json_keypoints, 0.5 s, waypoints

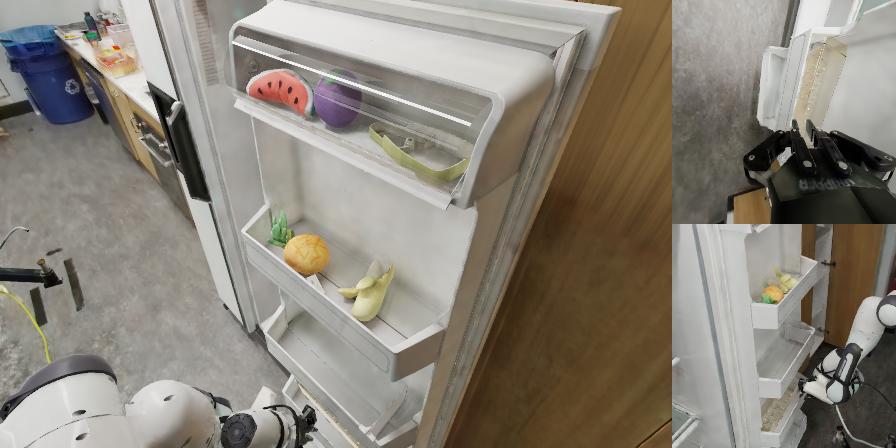R 622 -39 -162, 45 5 -89, 85 26 45, 20. Camera 438 -421 915, 47 60 -65, 77 -64 -3
{"arm": {"points": [568.0, -46.1, -54.9, 605.1, -44.7, -170.8, 639.3, -34.2, -152.8]}}

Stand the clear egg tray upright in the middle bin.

{"arm": {"points": [630.6, -21.5, -118.7, 680.9, -16.9, -229.3, 714.1, -14.0, -206.8]}}
